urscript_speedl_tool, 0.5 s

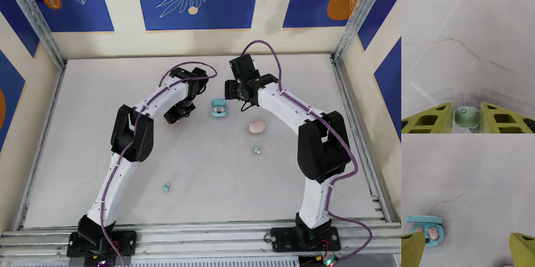R 131 825 656, 0 78 63, 100 0 0, 71. L -114 928 614, -32 94 15, 75 15 65, 20. Camera 959, -1 86 51, 100 2 0

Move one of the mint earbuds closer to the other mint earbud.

speedl(in_tool([0.000, 0.000, 0.000, 0.00, 0.00, 0.00]), a=5) # right
rq_move(59) # right
speedl(in_tool([-0.012, -0.016, -0.008, -0.08, -0.15, 0.71]), a=5) # left
rq_move(207) # left
